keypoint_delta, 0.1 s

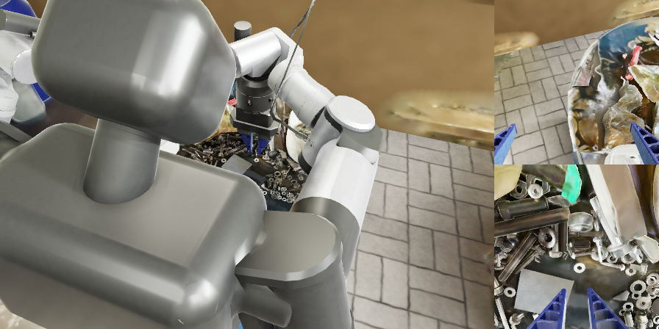R 22 725 640, 1 100 4, 94 0 -34, 21. L -291 572 759, 48 58 66, 82 -3 -57, 103. Camera 773, 0 78 63, 100 0 0

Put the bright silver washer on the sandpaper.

R507511509501500487492499489
